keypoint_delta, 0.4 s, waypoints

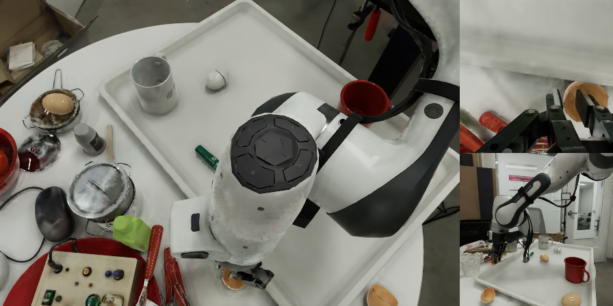R -6 565 76, -11 99 -12, 76 0 -65, 22. Camera 596, 0 89 45, 100 0 0

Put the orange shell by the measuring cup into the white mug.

R498503497517501484483500513
